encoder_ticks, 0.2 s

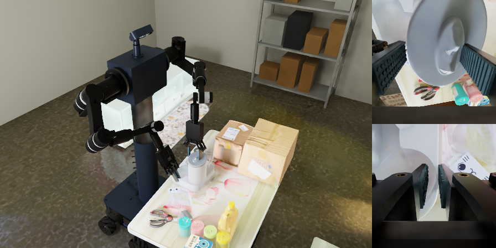R joints -46 59 -105 14 74 85, 377 -153 41, 52 1 -85, 3 -100 0, 12. L joints 3 110 -36 93 -75 34, 453 -89 201, 13 -19 -97, 99 1 13, 66. Camera 1215 -1298 1400, -46 68 -56, 83 56 0
1530,2717,853,2203,2885,3015,12,2088,3305,1640,3109,1198,2434,66

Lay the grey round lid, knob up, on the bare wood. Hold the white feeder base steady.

1530,2717,853,2203,2885,3015,3,2083,3302,1634,3108,1197,2428,56
